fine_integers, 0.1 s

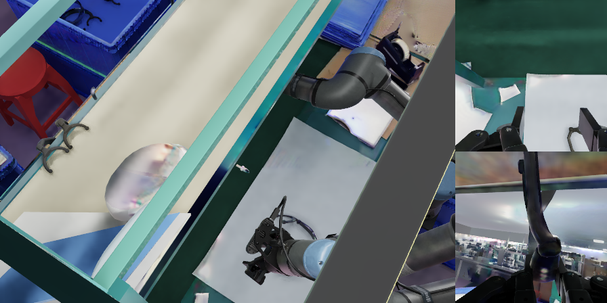R 919 -281 404, 78 47 41, 43 -88 20, 22. L 372 313 431, 48 2 -88, 0 -100 -2, 55. Camera 294 561 1555, 23 -36 -90, -85 -53 0
91885,-28127,40439,-14627,-5864,-23971,2176,37232,31334,43103,-30211,138,-7765,5457

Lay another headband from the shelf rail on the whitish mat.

91790,-28124,40720,-14603,-5862,-23986,13,37233,31335,43104,-30211,138,-7765,5421
